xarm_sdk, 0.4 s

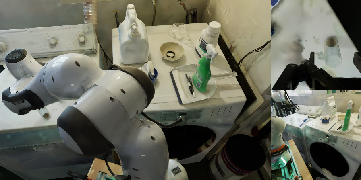R 242 570 201, 8 16 -98, -97 23 -4, 72. Camera -123 -5 979, 57 19 -80, 31 -95 -1
arm.set_servo_cartesian([242.0, 570.4, 200.6, -177.6, 10.0, -102.8])
arm.set_gripper_position(691)

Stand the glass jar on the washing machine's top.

arm.set_servo_cartesian([237.9, 614.0, 191.7, -180.1, 9.9, -100.7])
arm.set_gripper_position(686)
